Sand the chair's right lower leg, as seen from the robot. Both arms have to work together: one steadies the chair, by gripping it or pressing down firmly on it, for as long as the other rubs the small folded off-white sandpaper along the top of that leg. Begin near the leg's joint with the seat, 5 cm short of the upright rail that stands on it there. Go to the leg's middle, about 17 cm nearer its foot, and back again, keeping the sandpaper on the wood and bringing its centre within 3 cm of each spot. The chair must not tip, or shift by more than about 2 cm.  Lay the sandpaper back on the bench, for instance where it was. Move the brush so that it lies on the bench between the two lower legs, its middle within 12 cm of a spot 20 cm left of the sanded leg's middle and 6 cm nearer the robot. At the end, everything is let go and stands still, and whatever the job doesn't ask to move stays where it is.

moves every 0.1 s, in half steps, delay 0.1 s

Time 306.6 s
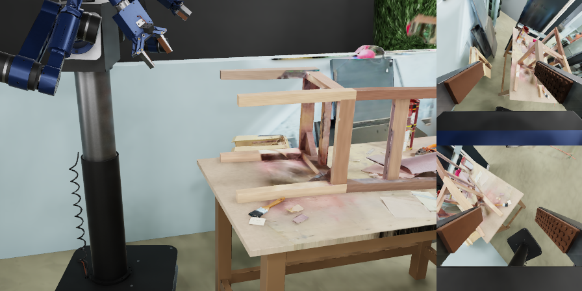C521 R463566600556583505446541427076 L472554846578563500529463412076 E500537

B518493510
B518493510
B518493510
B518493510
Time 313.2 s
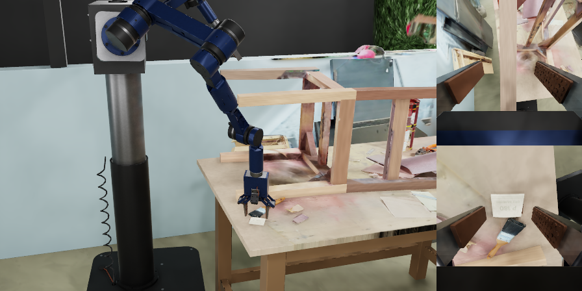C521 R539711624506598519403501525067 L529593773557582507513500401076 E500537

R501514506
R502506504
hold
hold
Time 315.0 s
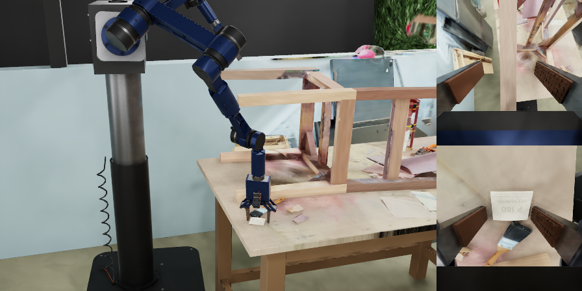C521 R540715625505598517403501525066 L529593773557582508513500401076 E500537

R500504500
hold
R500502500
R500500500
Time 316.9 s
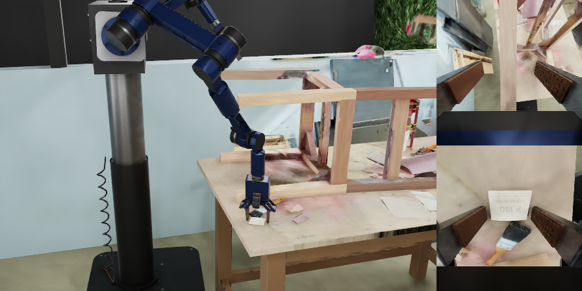C521 R540716625505598517403501525066 L529593773557582508513500401076 E500537

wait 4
R500502500
R500504500
hold
hold
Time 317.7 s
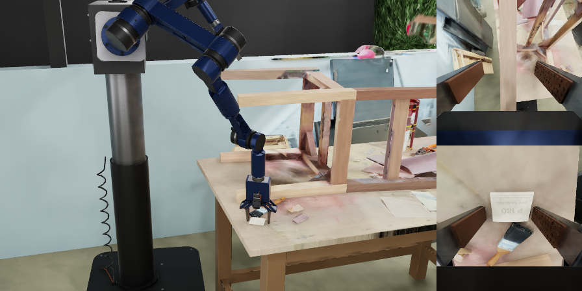C521 R540716625505598517403501525068 L529593773557582507513500401076 E500537

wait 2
R498494502
R498488502500498500500
R500492502500498500495
R502498498500500500494
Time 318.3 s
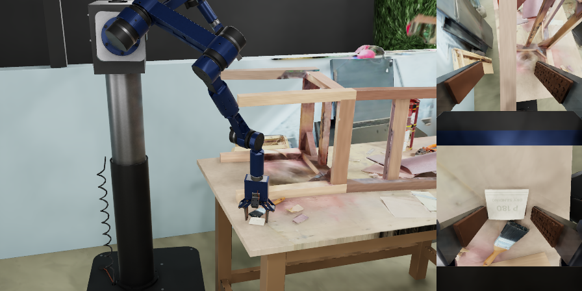C521 R539715626505598517403500524065 L529593773557582507513500401076 E500537

R500500500500500500495
R500500500500500500494
R500500500500500500494
R500500500500500500495
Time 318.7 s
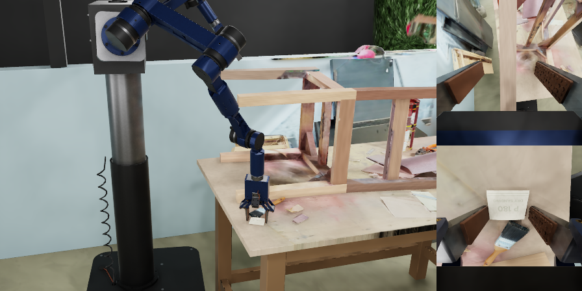C521 R539715625505598517403501524059 L529593773557582507513500401076 E500537

R500500500500500500494
R500500500500500500494
R500500500500500500495
R500500500500500500495
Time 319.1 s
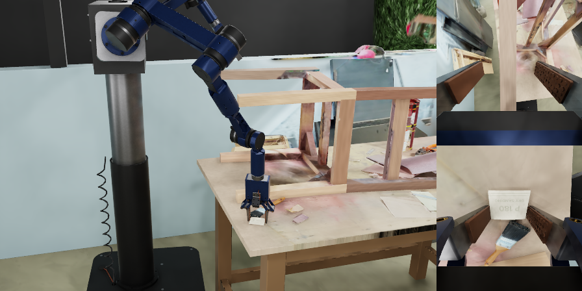C521 R540715625505598517403501524056 L529593773557582507513500401076 E500537

R500500500500500500507
hold
hold
hold
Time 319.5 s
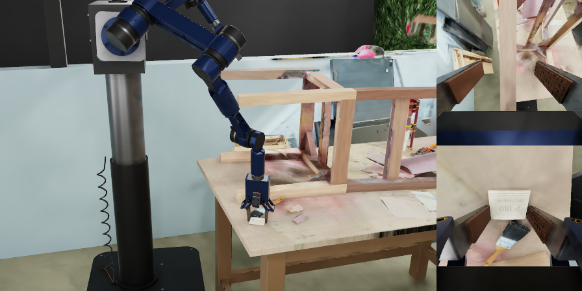C521 R540715625505598517403501524056 L529594773557582507513500401076 E500537

R500496500 L500502500
R500490500 L498504500
R502486504502508498500 L500508500
R503486506504518496500 L500512500
R507478509509528495500 L500514502
R509472511511536493500 L500516502
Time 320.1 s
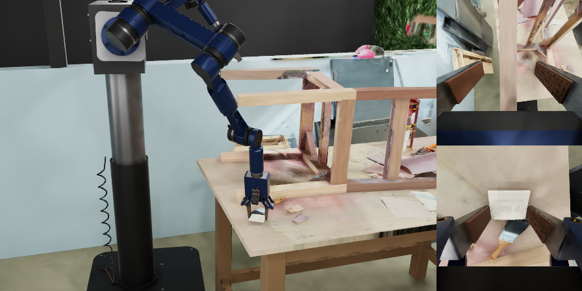C521 R540712627509598519406502534055 L529595773557582508513500401076 E500537

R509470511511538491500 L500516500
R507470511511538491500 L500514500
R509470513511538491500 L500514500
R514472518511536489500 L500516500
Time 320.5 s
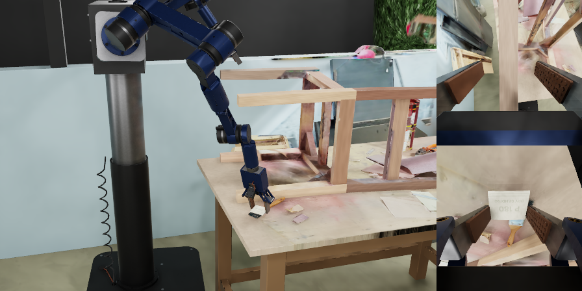C521 R543705630521595523421503561055 L529598773557582508513500401076 E500537

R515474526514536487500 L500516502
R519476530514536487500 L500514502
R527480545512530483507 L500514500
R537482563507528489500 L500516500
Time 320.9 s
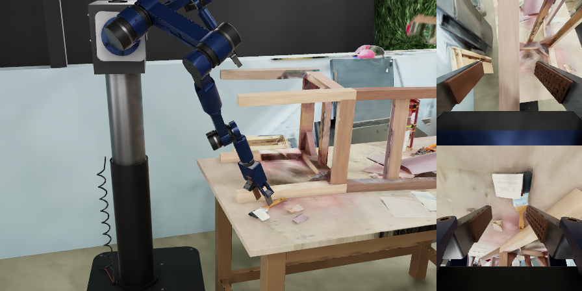C521 R547699635537590524442502582053 L530601773557582508513500401076 E500537

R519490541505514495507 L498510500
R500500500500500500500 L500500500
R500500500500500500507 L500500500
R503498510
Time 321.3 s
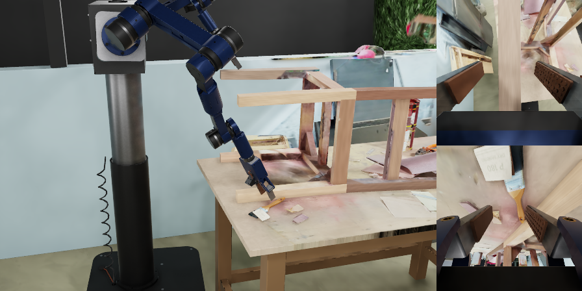C521 R550698641541588523449502586050 L529603774557582508513500401076 E500537

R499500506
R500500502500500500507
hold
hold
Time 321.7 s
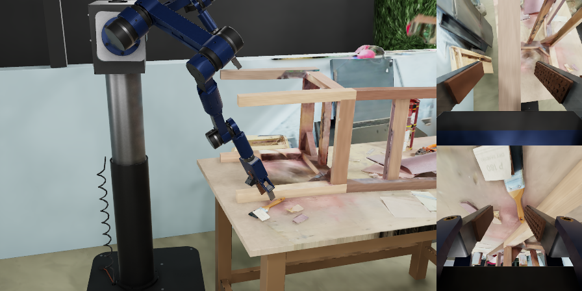C521 R550698642541588523449501586048 L529603774557582508513500401076 E500537

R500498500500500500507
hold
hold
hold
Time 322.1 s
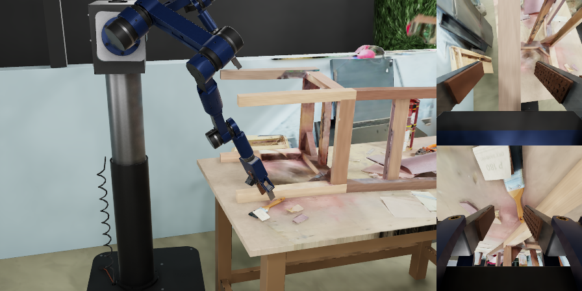C521 R550698642541588523449501586045 L529603774557582508513500401076 E500537

hold
R500506496497496506507
R501512494493492509500
R505516491490490515500
R503522490487486521507
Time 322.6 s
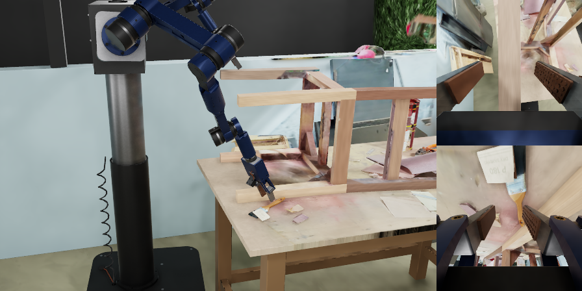C521 R550700641535591521445502584043 L529603774557582508513500401076 E500537

R505522491485484520500
R505522491485484520500
R503520494490486519507
R504516497490488517500
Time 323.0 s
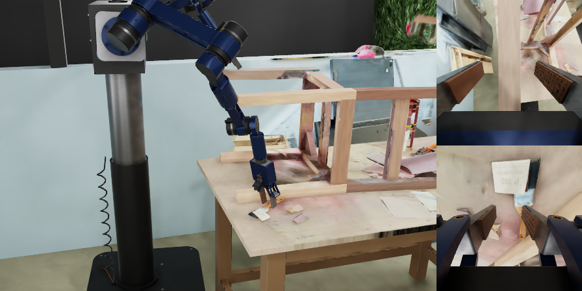C521 R551705637519597514435502576040 L529603773557582508513500401076 E500537

R504510497493492511500
R504506500497496506507
hold
hold
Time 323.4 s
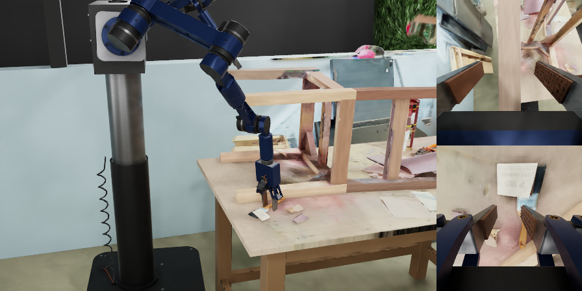C521 R552707637511599510430500572037 L529603774557582508513500401076 E500537

R500500500500500500507
hold
hold
R500500500500500500507
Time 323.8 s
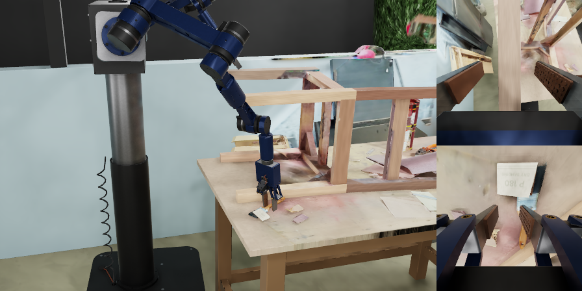C521 R552707637511599510430500572034 L529603774557582508513500401076 E500537

hold
hold
R500500500500500500507
hold
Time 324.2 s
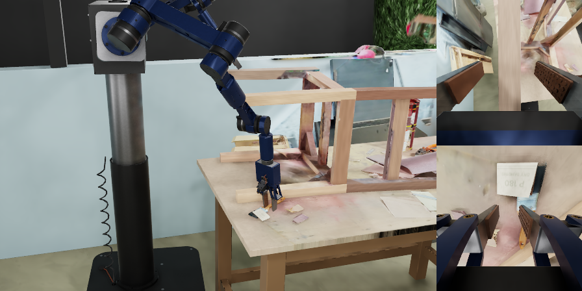C521 R552707637511599510430500572031 L529603774557582508513500401076 E500537

hold
R500500500500500500507
hold
hold
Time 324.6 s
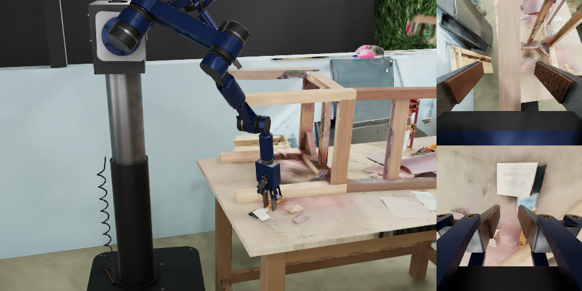C521 R552707637511599510430500572028 L529603774557582508513500401076 E500537

R500500500500500500507
hold
hold
R500500500500500500507
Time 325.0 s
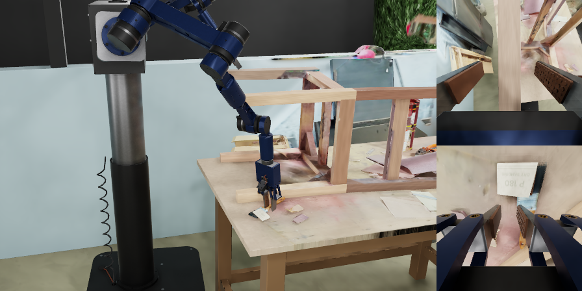C521 R552707637511599510430500572025 L529603774557582508513500401076 E500537

hold
hold
R500500500500500500507
hold
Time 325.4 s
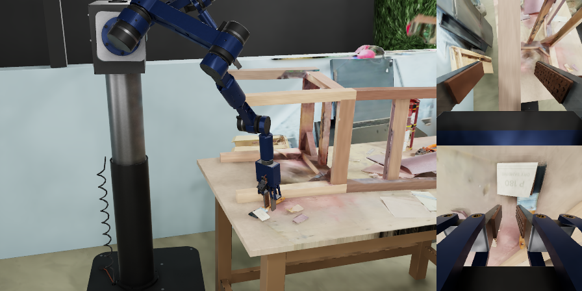C521 R552707637511599510430500572022 L529603774557582508513500401076 E500537

hold
R498500500500500500507
R500500500
hold
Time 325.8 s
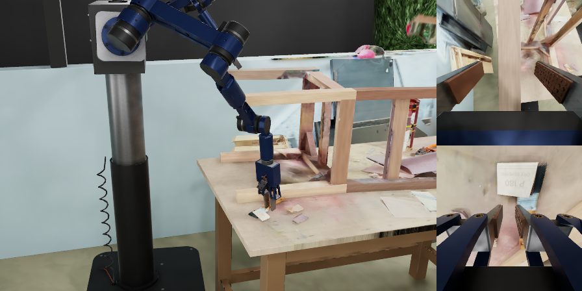C521 R552707637511599510430500572019 L529603774557582508513500401076 E500537

R500498500500500502507
R500498502
R500500502
R498500500500500500507
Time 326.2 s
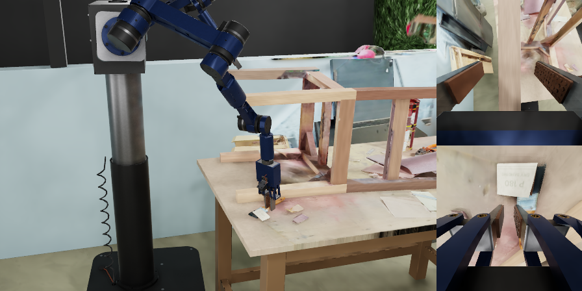C521 R552707637510599510430500572016 L529603774557582508513500401076 E500537

hold
hold
R500500500500500500507
hold
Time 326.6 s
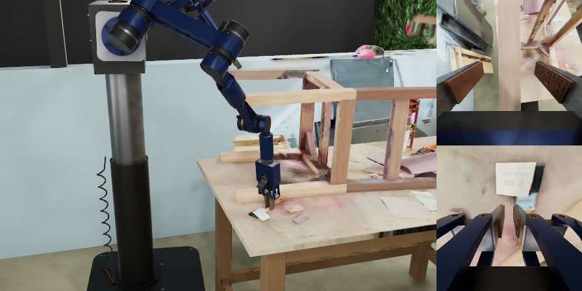C521 R552707637510599510430500572013 L529603774557582508513500401076 E500537

hold
R500500500500500500507
hold
hold
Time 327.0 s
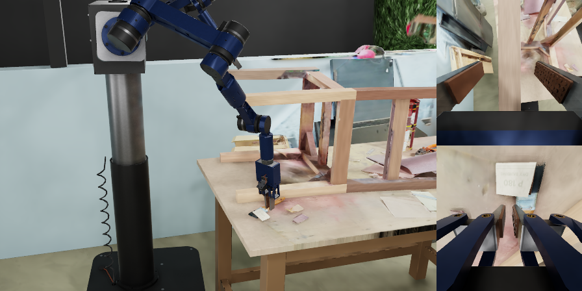C521 R552707637510599510430500572010 L529603774557582508513500401076 E500537

hold
hold
R500506500
R498510498
R496516498
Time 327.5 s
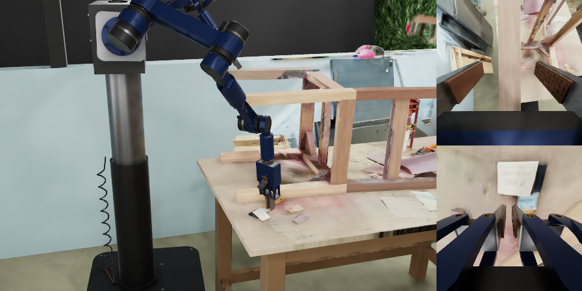C521 R552708637510599510430500572009 L529603774557582508513500401076 E500537

R497522496
R491518491
R486512486
R484506482
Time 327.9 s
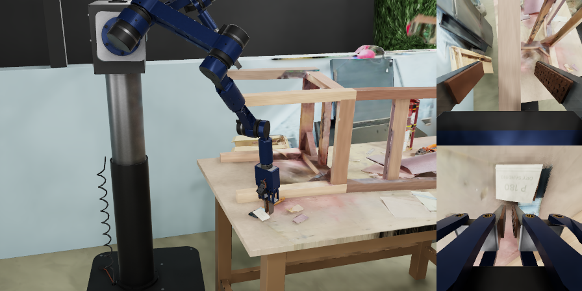C521 R551711636510599510430500571009 L529603774557582508513500401076 E500537

R482502480
R482500480
R482500480
R482500480
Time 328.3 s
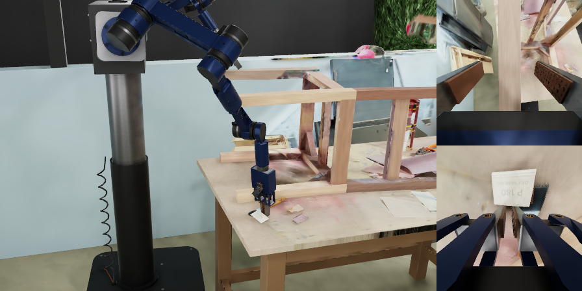C521 R547712632510599510430500571009 L529603774557582508513500401076 E500537

R481500478
R482500480
R482500480
R488500484
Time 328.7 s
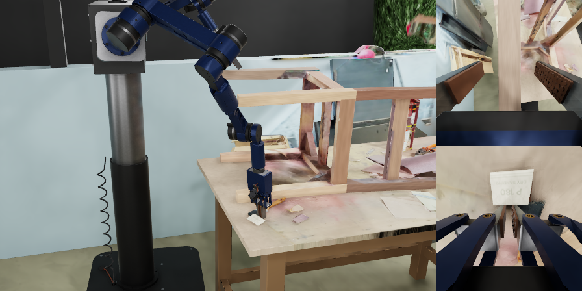C521 R543712628510599510430500571009 L529603774557582508513500401076 E500537

R492500487
R497492496
R500482500
R495472495502500496516
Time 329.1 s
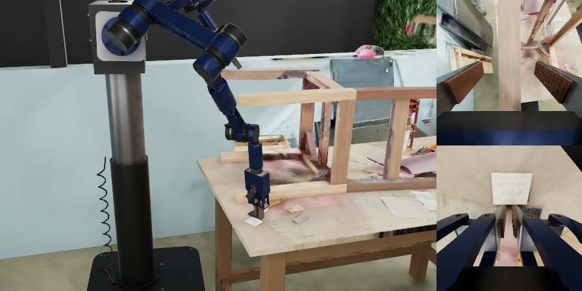C521 R541711626510599510430500571009 L529603774557582508513500401076 E500537

R487466490505500493516
R476476479509500489540
R465486472512500487536
R469494472509500491537
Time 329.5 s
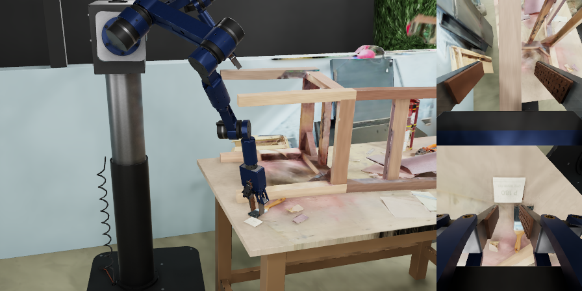C521 R538705625517597516430500571041 L529603774557582508513500401076 E500537

R478498479505500495520
R491498489502500498510
R497500496
hold
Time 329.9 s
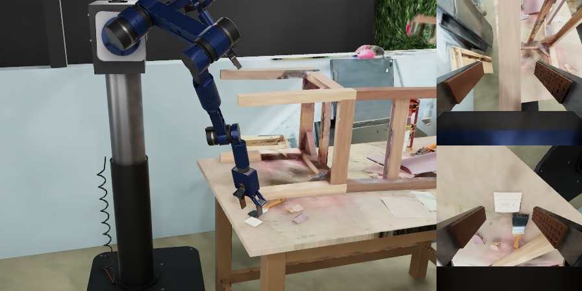C521 R534704621520596519430500571069 L529603774557582508513500401076 E500537

hold
hold
R504512502496502502500
R507524505493502505500
R511534509493500509496
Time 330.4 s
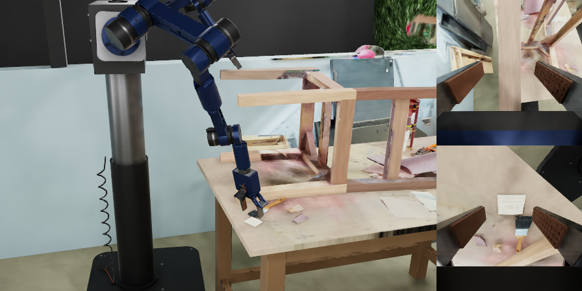C521 R535706620519597517431501572069 L529603774557582508513500401076 E500537

R513540512493502509500
R509528511495502505500
R505516509496500503500
R503508504
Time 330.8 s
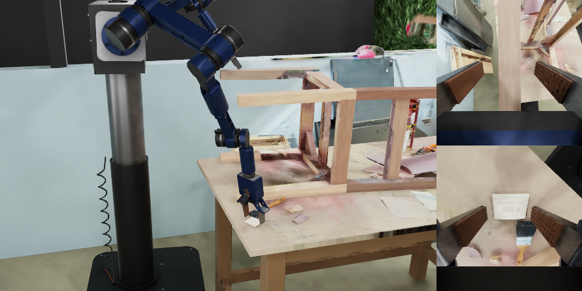C521 R537713622514598512431501573066 L529603774557582508513500401076 E500537

hold
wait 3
R500502502
R500504502
R500504502
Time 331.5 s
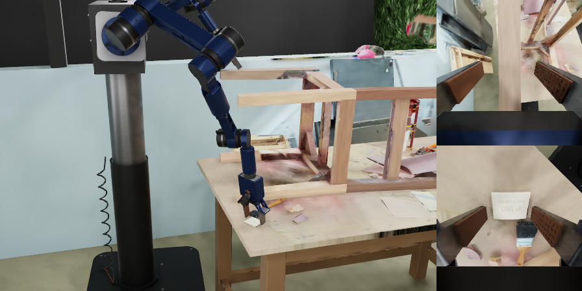C521 R537714623513598511431501573066 L529603774557582508513500401076 E500537

R500504504
R500504504
R500504502
hold
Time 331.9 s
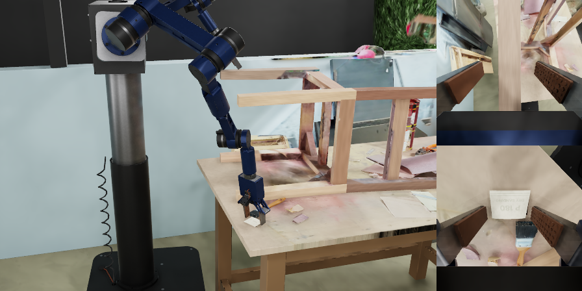C521 R537714623513598511431501573066 L529603774557582508513500401076 E500537

R500504500
R500504500
R500504500
hold
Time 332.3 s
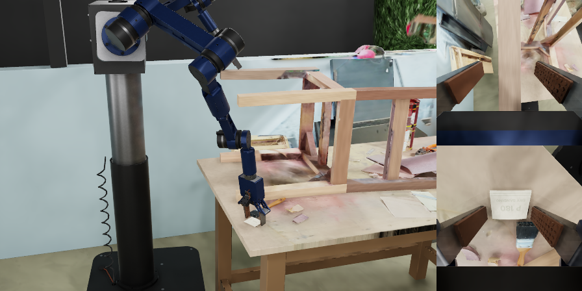C521 R537715623513598511431501573066 L529603774557582508513500401076 E500537

R498502502
R498504500
R500504500
R500504500
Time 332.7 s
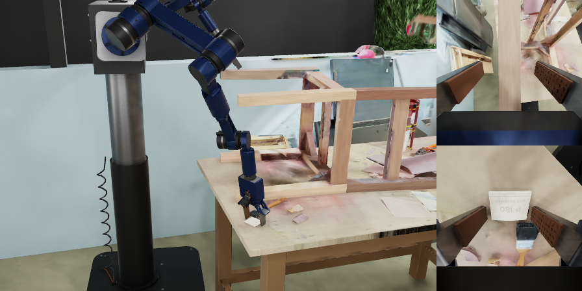C521 R537715623513598511431501573066 L529603774557582508513500401076 E500537

hold
R500502500
R500500500
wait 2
R498498500
R498496500
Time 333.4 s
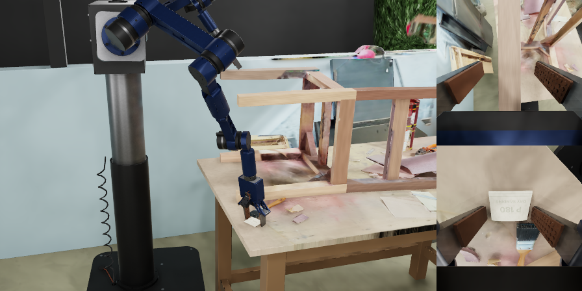C521 R537716623513598511431501573066 L529603774557582508513500401076 E500537

hold
hold
hold
hold
R500502500
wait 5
R500502500
hold
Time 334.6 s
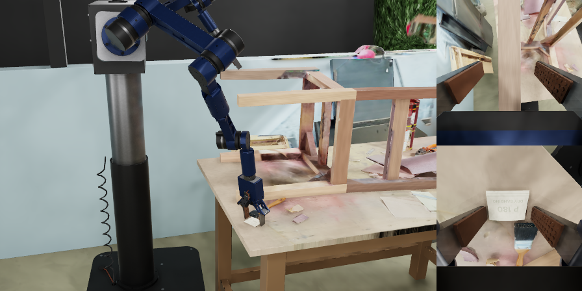C521 R537716624513598512431501573066 L529603774557582508513500401076 E500537

hold
hold
hold
hold
R500502500
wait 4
R502496498500498502500
R502492498
R502494500502500500495
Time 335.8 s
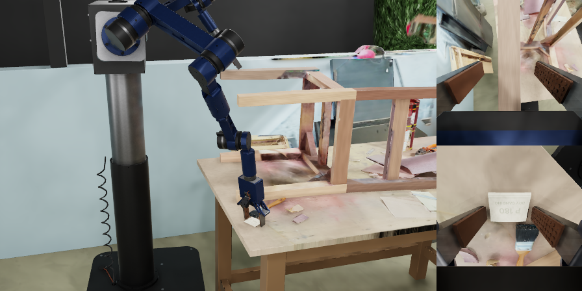C521 R537716623512599512430500572066 L529603773557582508513500401076 E500537

R500498500502500500495
R500500498500500500494
R502500500500500500494
R500500500500500500495
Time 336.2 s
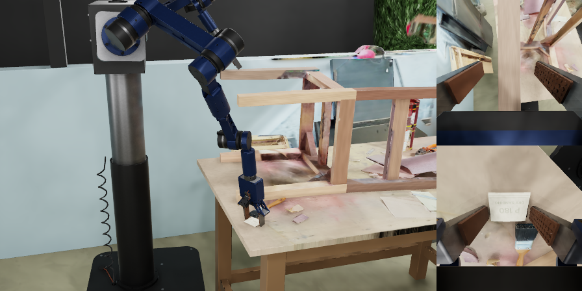C521 R537715623512599512431500572061 L529603773557582508513500401076 E500537

R500498500500500500494
R500496502500500500494
R500498500500500500494
R500500500500500500494
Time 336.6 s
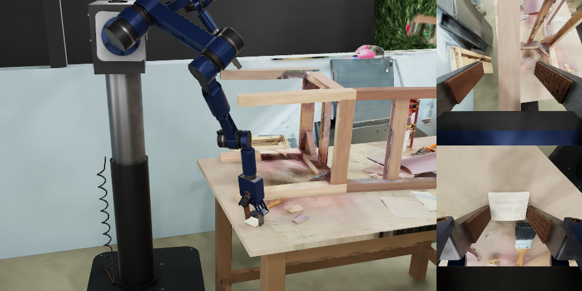C521 R537715623512599512431499572055 L529603773557582508513500401076 E500537

R500500500500500500495
R500500500500500500495
R500500500500500500507
hold
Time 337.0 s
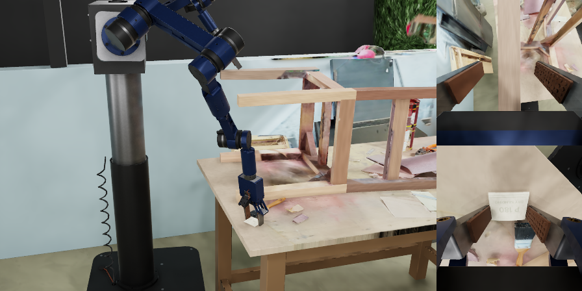C521 R537715623512599512431499572054 L529603773557582508513500401076 E500537

hold
hold
R500486500
R500470500 L500502500
R507468507505504493500 L500504500
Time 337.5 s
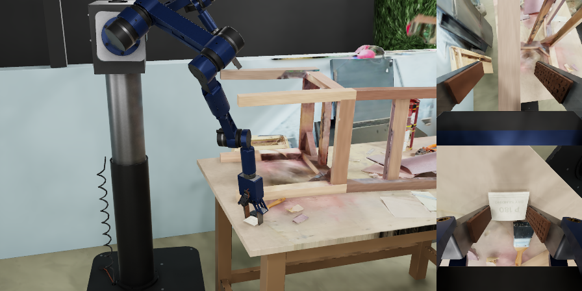C521 R536713623512599512430499572054 L529603773557582508513500401076 E500537

R512472514510508485500 L500506500
R516464520517510478500 L500508500
R521454531521514472500 L500508500
R526458539520516470500 L500508500
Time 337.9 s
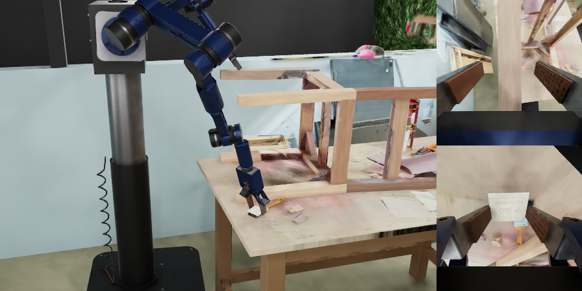C521 R540704629527594521437501578054 L529604774557582508513500401076 E500537

R538462549512516483500 L500508500
R523484531505508495500 L502508500
R505496511
hold
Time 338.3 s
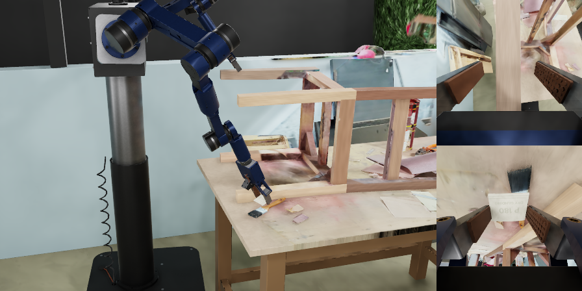C521 R546698635538589525444501583054 L529606773557582507512500401076 E500537

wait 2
R507498511500504498500
R514496520503508494500 L500504500
R520492535502512496500 L500506500
R516498522502508496500 L500506500
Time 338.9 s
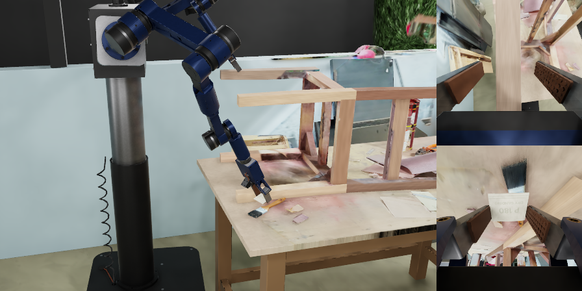C521 R547698638540589523448501586054 L529606773557582507512501401076 E500537

R503500510505502495500
R512498520503508494500 L500500500
R514498518503508490500
R517494530505510491500 L500502500
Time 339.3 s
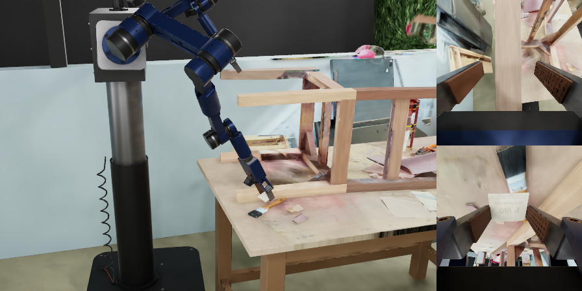C521 R549697641543587522453500588054 L529607773557582507512501401076 E500537

R512502520505508489500
R517498530505508491500 L500498498
R514500518506508487500
R517498530503508488500 L500498500
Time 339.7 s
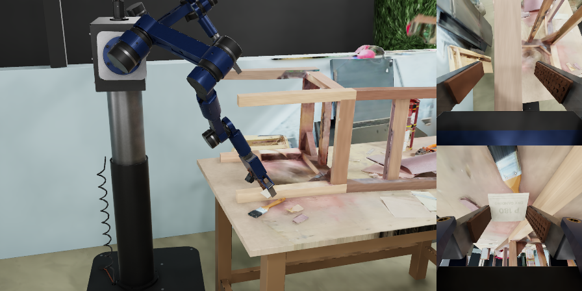C521 R552696646548585521459500591054 L529608773557582508512501401076 E500537

R514502520506508487500
R519502530505508489500 L498500498
R514502520506506487500
R518500534504506486500 L498498498
